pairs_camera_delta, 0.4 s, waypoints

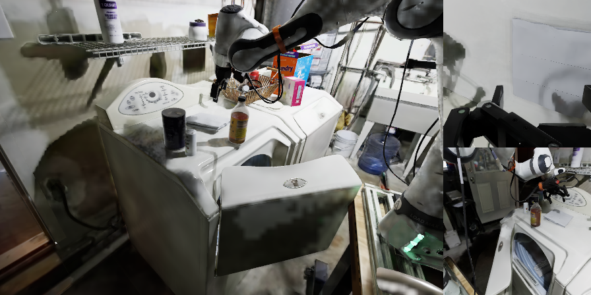R -9 -222 917, -11 56 82, -40 73 -55, 83. Camera 435, 5 -85 -53

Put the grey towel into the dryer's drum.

position x=-52 y=+40 z=-33 rotation rx=-11.0 ry=-0.2 rz=+2.2
